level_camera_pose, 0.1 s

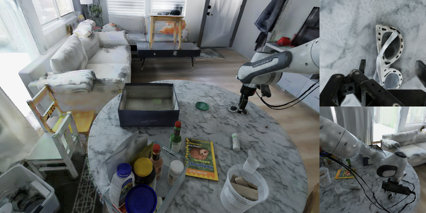R 518 566 743, -1 100 -3, -43 -3 -90, 77. Camera 586, 3 61 79, 100 -5 0
R629641436499600497457497410077

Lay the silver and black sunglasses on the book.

R629642437500600499456499410077
